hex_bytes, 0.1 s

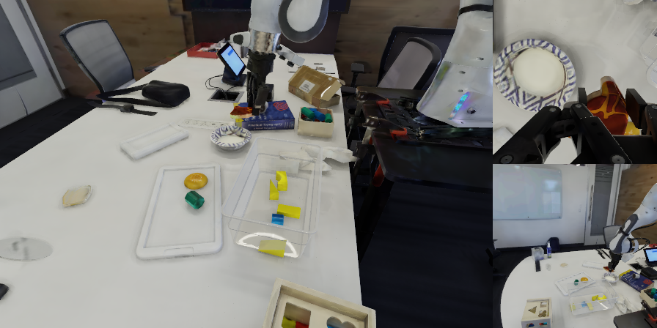R 22 325 714, -12 99 -1, 25 2 -97, 43. Camera 510, 0 60 80, 100 0 0

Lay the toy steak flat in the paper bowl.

8116DB8AF800800800F4B
